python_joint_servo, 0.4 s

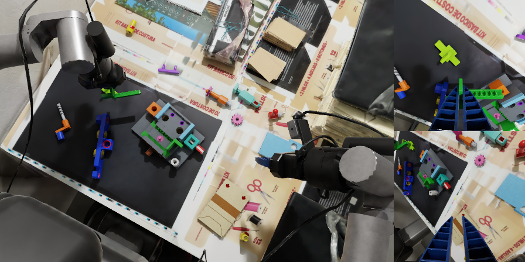R joints -62 -80 49 -74 -125 86 -112, 388 -277 187, -4 57 -82, 48 -71 -51, 16. L joints -78 62 -66 -95 88 86 4, 405 204 113, 1 0 -100, 59 -80 1, 6. Camera 229 -168 971, 19 10 -98, 44 -90 0
right.servo_j([-1.078, -1.395, 0.860, -1.299, -2.178, 1.506, -1.954])
right.gripper.move(0.016)
left.servo_j([-1.355, 1.090, -1.153, -1.657, 1.544, 1.508, 0.066])
left.gripper.move(0.006)

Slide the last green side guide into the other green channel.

right.gripper.move(0.015)
left.servo_j([-1.373, 1.058, -1.163, -1.720, 1.530, 1.514, 0.286])
left.gripper.move(0.000)
